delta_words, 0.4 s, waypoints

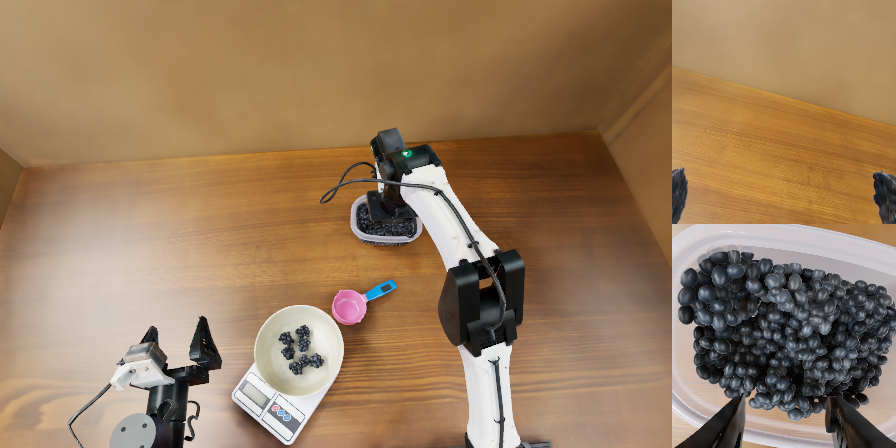R 106 764 419, -4 99 14, 99 2 13, 36. L -274 670 156, -10 8 99, 96 -25 12, 88. Camera 865, -1 88 47, 100 1 0

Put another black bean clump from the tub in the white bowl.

R right 8 down 4 away 6 tipaway 1 tipright 1 open 1 L right 0 tipaway 0
